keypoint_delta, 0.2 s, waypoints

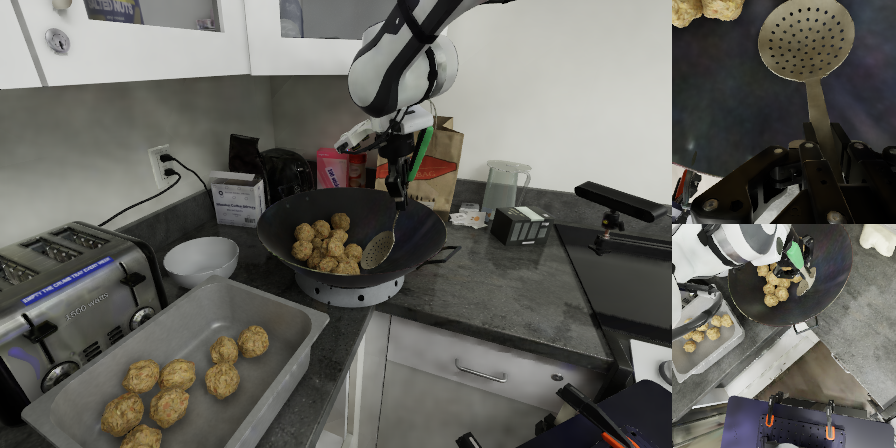R 149 286 664, 19 98 3, 37 -10 92, 17. Camera 492, 0 46 89, 100 -1 0

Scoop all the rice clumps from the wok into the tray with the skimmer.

R497510506485500513472505482
